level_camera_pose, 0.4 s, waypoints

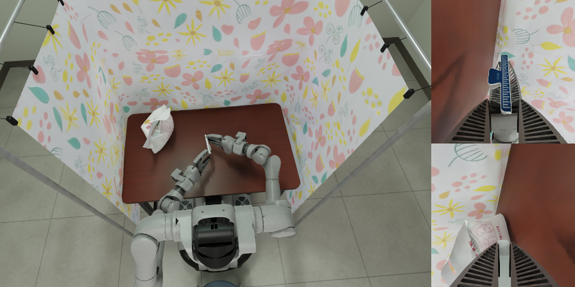R -57 1273 760, -81 33 48, 21 94 -28, 17. L -67 1244 635, 52 12 85, -20 -95 26, 46. Camera 1386, -1 87 49, 100 2 0
R486818440419533548521594472017 L483811409552512585480405526046

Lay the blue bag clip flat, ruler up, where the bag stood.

R486818440419533548522594472000 L486811414551514585480406528042
